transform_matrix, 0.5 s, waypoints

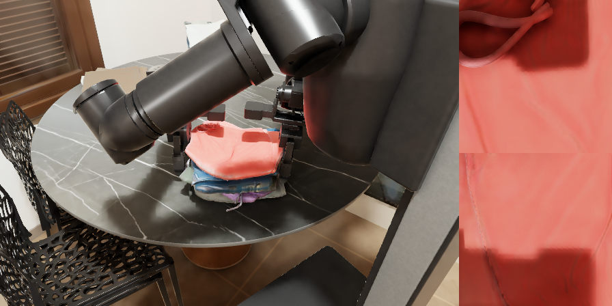R 204 -2 16, 5 4 -100, 71 -70 1, 92. L 396 210 8, -2 -4 -100, -80 61 -1, 92. Camera -321 549 655, 65 -46 -60, -57 -82 0
right matrix: 0.697 0.715 0.054 0.204 0.713 -0.700 0.042 -0.002 0.068 0.009 -0.998 0.016; gripper: 0.092
left matrix: -0.606 -0.795 -0.021 0.396 -0.794 0.606 -0.037 0.210 0.043 -0.005 -0.999 0.008; gripper: 0.092

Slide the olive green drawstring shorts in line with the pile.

right matrix: 0.696 0.716 0.056 0.205 0.714 -0.699 0.047 0.002 0.073 0.007 -0.997 0.016
left matrix: -0.611 -0.791 -0.027 0.393 -0.790 0.612 -0.040 0.207 0.048 -0.004 -0.999 0.007
